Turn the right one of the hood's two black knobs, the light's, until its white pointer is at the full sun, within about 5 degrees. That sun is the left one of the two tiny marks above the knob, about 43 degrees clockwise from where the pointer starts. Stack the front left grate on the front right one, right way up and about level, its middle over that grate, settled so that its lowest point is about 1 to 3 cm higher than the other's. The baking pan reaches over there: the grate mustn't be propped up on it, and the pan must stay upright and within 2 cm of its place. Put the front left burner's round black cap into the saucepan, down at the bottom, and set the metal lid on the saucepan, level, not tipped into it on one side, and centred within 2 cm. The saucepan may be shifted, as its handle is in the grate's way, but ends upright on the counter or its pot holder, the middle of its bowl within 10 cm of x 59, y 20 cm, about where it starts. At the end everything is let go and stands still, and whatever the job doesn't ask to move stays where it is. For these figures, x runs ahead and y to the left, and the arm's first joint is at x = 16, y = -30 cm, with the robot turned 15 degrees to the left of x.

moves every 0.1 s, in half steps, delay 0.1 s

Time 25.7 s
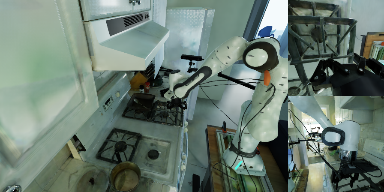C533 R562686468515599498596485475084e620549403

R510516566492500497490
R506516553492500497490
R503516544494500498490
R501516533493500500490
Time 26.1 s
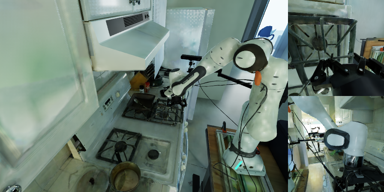C533 R564688479517599498595483475084e615552406

R501514526493500500490
R501512523493500503490
R501510520493500503490
R500508517493500503490
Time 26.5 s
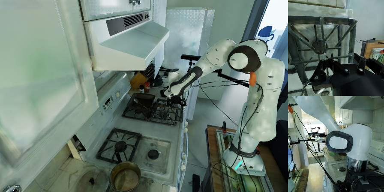C533 R565690483518598498595482475084e612553409

R500508517493500503490
R500508514493500503490
R499508512493500503490
R499508509
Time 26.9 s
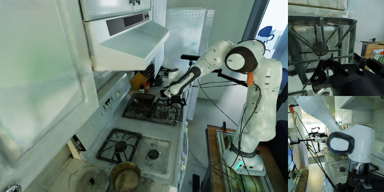C533 R565691485518598497595482476084e610554410

R498506506
R499504502
hold
hold
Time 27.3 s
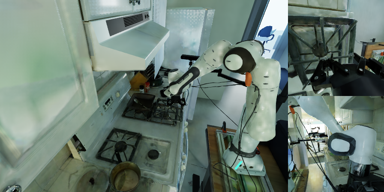C533 R565691486518598497595482476084e609555410

hold
hold
hold
hold
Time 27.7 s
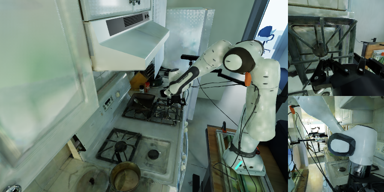C533 R565692487516599496596483476084e609555411

R499498494
R499498494
R500498497
hold
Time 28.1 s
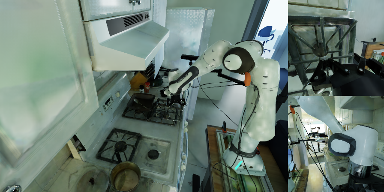C533 R565692486516599495596483476084e609555411

hold
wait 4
R498512499503500500490
R497522498
R497528498
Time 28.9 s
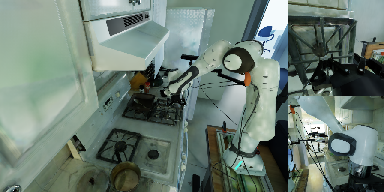C533 R565692486517598494596483476084e609555411

R496532499
R495530504505500503490
R494528508507500505490
R494526508507500505490
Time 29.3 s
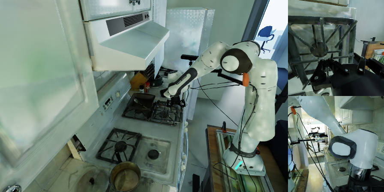C533 R565695485518598494595481476084e607556412

R497526508507500505490
R498522506507500505490
R499518504505500503490
R502516501
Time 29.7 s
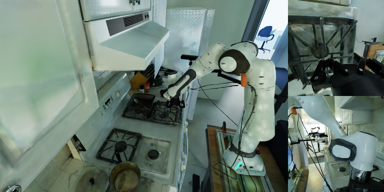C533 R564697486517598495595482476084e605557413

R501514498
R503514500
R503514500
R503512500
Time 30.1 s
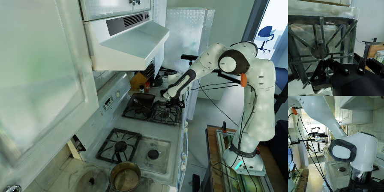C533 R564698486517598496595483476084e605558413

R502510497
R503508495
R503508495
R503506495
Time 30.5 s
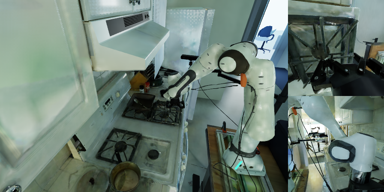C533 R564698486516599497596484475084e605558413

R505506496
R505506496
R505506496
R501502498500500500514
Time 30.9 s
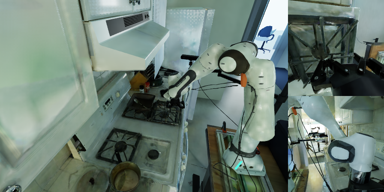C533 R564698486515599497596484475084e605557413

R497498500500500500505
R497498500500500500505
hold
R500470497
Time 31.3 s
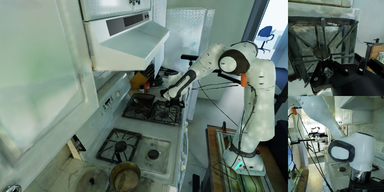C533 R563698487514599498596486475089e606557413

R498440496
R483422476498510496500
R472412456498520496500
R465432431499530494500
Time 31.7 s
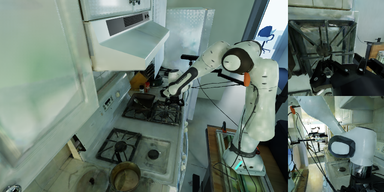C533 R561692487511599498596488473089e609555411

R463458415500536493500
R473484417501534491500
R478498413501538491500
R481502413501540491500
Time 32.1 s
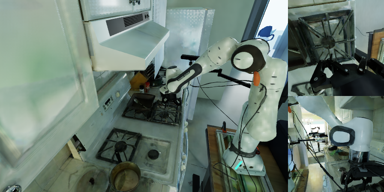C533 R551684475508600496590491457089e613552406

R484500422503536492500
R479498419502538494500
R476496417503540495500
R477498425503538495500
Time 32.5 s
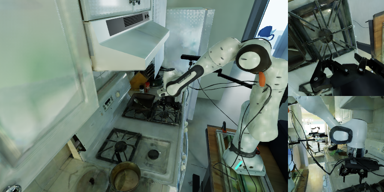C533 R546684466508600495582491443089e614551403

R472498421505538496500
R469500419505540496500
R473502427504538498500
R471502423504540498500
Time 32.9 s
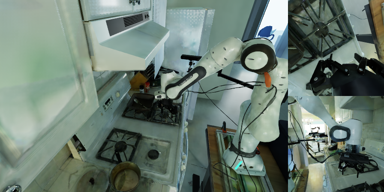C533 R539683453506600495569492428089e616550400

R468502421506542499500
R472502426504538498500
R468502421504540498500
R467502418503542500500
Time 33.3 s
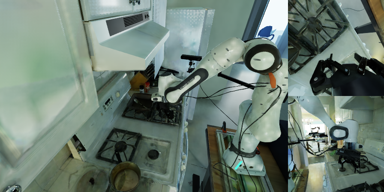C533 R534682444505600496556494418089e616550398

R472504426503538500500
R470504422503540500500
R466504420503542500500
R469504426503540500500
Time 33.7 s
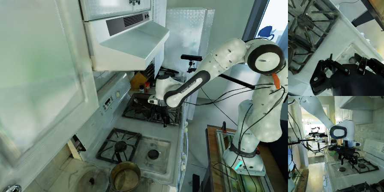C533 R526681431502600497538496408089e616549396

R468508421504538498500
R466510420504540498500
R467512422504538498500
R468526424504532498500
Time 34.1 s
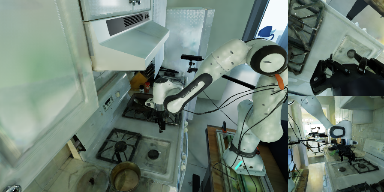C533 R520681419500600498521498402089e615550393

R470542425504526498500
R470556425503524495500
R481552444502518494500
R484564447503512492500
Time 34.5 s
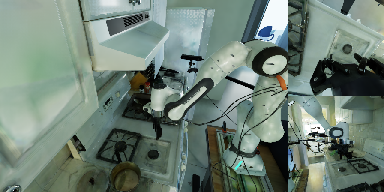C533 R516683409498600498512499401089e612550391

R482570446502508494500
R480580439502508494500
R483568451502506494500
R485578462502506494500
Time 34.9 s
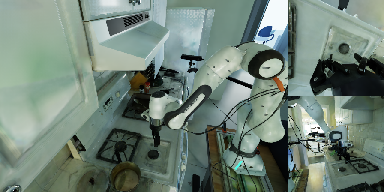C533 R514690401498600499510499400089e607552390

R489580475502506494500
R489584480502506494500
R492578484502504494500
R492570487502504494500
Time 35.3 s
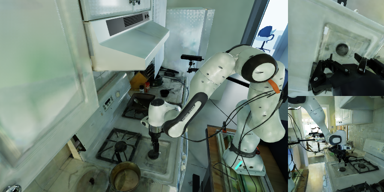C533 R513699398498600499509499400089e600555389

R494562491500504493500
R495554494500504493500
R496548495502504494500
R496542495502502494500
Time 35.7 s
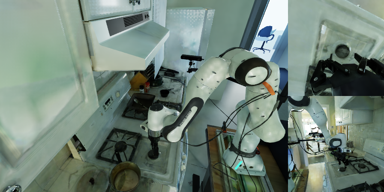C533 R513705397498600499509499400089e595558388

R498540496502502494500
R499540494502502494500
R499538494501502496500
R499536494501504496500
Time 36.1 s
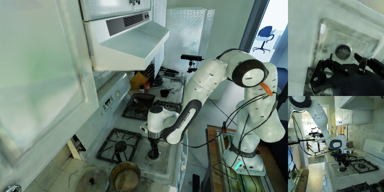C533 R512708397498600499509499400089e593560388

R499534494500504493500
R501530496500502493500
R500526497500502493500
R500524497502502494500
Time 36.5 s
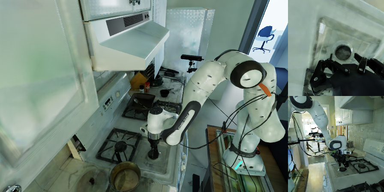C533 R512710397498600499508499400089e592561388

R501522496502502494500
R502522497502502494500
R502520497
R502514497
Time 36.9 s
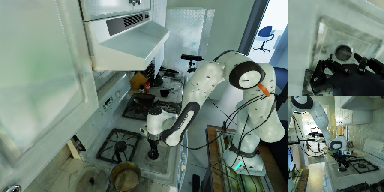C533 R512711397499600499508499400089e591561388

R501506498
hold
R502496504
R504494505
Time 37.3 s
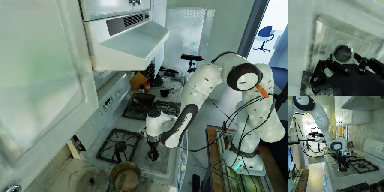C533 R512713396500600500507500400089e589563388

R505494503
R506496502
R504496501
R504496501
